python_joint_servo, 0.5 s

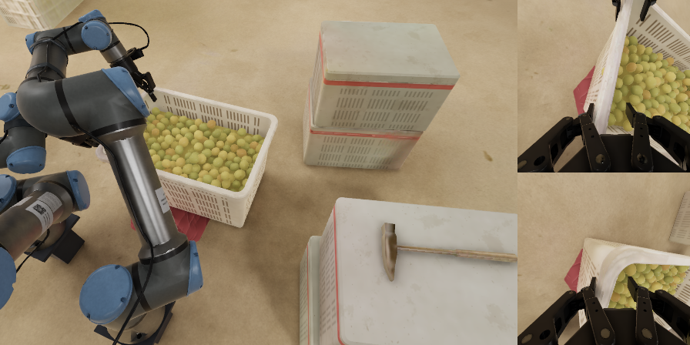R joints -46 -137 -53 -103 75 31, 540 253 276, 1 -46 -89, 48 -78 40, 56. L joints -56 -37 -158 -58 63 7, 323 193 282, 51 -13 -85, 48 -78 40, 56. Camera 42 -585 1073, 48 32 -82, 56 -83 0
right.servo_j([-0.803, -2.391, -0.924, -1.797, 1.317, 0.539])
right.gripper.move(0.056)
left.servo_j([-0.971, -0.654, -2.762, -1.013, 1.097, 0.121])
left.gripper.move(0.056)

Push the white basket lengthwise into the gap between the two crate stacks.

right.servo_j([-0.809, -2.379, -0.937, -1.791, 1.313, 0.532])
left.servo_j([-0.984, -0.665, -2.760, -0.999, 1.098, 0.108])
